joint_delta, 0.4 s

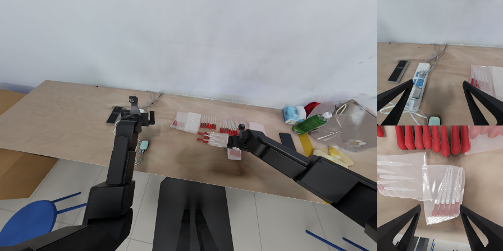R joints -14 39 51 -98 -60 -48 62, 417 -238 44, 4 10 -99, -14 -99 -10, 79. L joints -2 -10 2 105 2 0 -47, 552 274 197, 84 9 -54, 3 -99 -13, 99. Torso joints 16. Base. Camera 219 25 643, 50 1 -87, 1 -100 -1

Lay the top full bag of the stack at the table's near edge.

R523500465529469533472503 B500500500
